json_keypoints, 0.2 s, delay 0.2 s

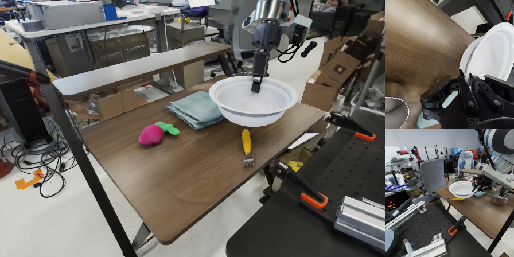R 543 -39 107, -26 48 -84, -40 74 54, 11. Camera 207 465 381, 64 -51 -58, -64 -77 -2
{"arm": {"points": [573.8, -96.4, 207.9, 548.6, -50.6, 98.8, 536.4, -28.0, 115.4]}}

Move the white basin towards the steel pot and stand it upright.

{"arm": {"points": [583.3, -217.1, 184.9, 550.9, -169.9, 79.0, 541.5, -156.0, 89.9]}}
